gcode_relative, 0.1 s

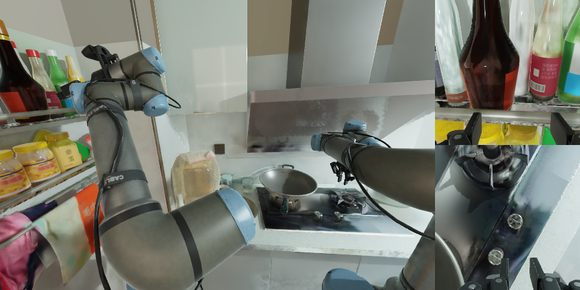R 462 -549 292, 15 -11 -98, -86 -50 -7, 25. L 149 530 778, -7 96 -27, 100 7 0, 71. Camera -337 1 757, 95 12 -30, 11 -99 -6

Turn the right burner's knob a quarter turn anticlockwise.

T1 G91 G1 X5.5 Y-8.4 Z-19.8 A0.9 B1.0 C-4.3 S25.0
T2 G91 G1 X6.7 Y3.6 Z-23.7 A-1.0 B0.1 C1.3 S72.1
